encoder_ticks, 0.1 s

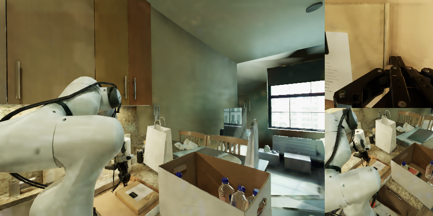R joints 55 55 -12 -97 1 141 52, 461 386 17, -2 -24 -97, 10 97 -24, 0. Camera -105 -348 547, 81 59 0, 59 -81 -2
2668,2674,1908,946,2064,3653,2637,0

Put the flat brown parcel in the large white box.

2680,2627,1884,868,2042,3650,2633,0
